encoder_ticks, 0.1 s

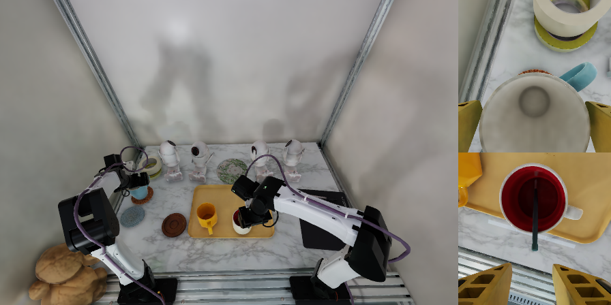R joints 52 88 74 -67 -2 36, 184 -67 149, 7 15 -99, 27 -96 -12, 36. L joints 24 102 70 -27 4 7, 410 465 98, 50 13 -86, 27 -96 1, 92. Camera -116 -2 841, 69 1 -72, -1 -100 -2
2644,3048,2890,1286,2030,2453,36,2320,3207,2846,1742,2088,2124,92

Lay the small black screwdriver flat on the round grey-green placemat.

2644,3060,2848,1345,2037,2466,36,2320,3177,2847,1693,2086,2125,93
